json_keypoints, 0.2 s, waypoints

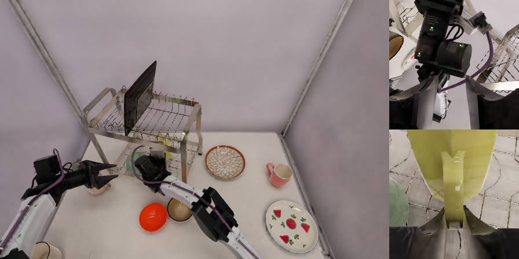R 493 112 78, 92 -4 -38, -3 -100 3, 15. L 342 260 240, 63 -65 -43, 61 6 79, 33. Camera -51 -56 877, 69 1 -72, 1 -100 0
{"right": {"points": [382.3, 116.6, 123.7, 493.9, 128.9, 77.9, 492.7, 94.1, 78.8]}, "left": {"points": [266.6, 338.2, 291.5, 357.9, 261.6, 261.3, 325.5, 258.2, 219.0]}}

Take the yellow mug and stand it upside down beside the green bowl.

{"right": {"points": [383.8, 117.0, 114.6, 493.8, 129.5, 67.1, 494.3, 109.5, 67.3]}, "left": {"points": [266.6, 338.3, 291.5, 357.9, 261.6, 261.3, 325.2, 258.2, 218.8]}}
